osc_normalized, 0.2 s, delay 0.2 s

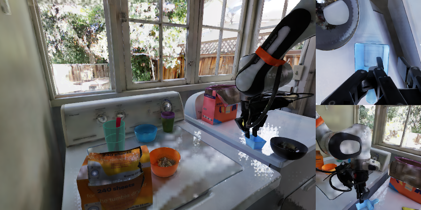R 437 -189 71, -7 -16 -99, 29 94 -17, 30. Camera 31 431 396, 88 -37 -29, -39 -92 -1

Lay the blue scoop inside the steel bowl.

[-0.002, -0.001, -0.005, 0.000, 0.000, 0.000, 0.39]
